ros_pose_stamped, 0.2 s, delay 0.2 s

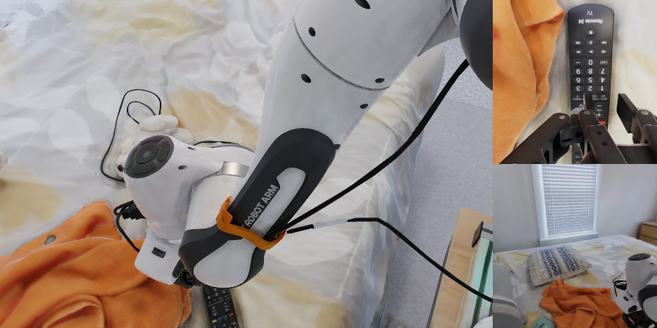R 480 92 68, -17 -11 -98, -74 -65 19, 31. Camera 252 423 840, 30 -59 -75, -89 -46 0
pose: {position: {x: 0.4804, y: 0.0922, z: 0.0679}, orientation: {x: 0.905, y: -0.413, z: -0.054, w: 0.083}}
gripper: {position: 0.0308}

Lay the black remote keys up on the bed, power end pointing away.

pose: {position: {x: 0.4826, y: 0.1020, z: 0.0540}, orientation: {x: 0.908, y: -0.406, z: -0.065, w: 0.074}}
gripper: {position: 0.0699}
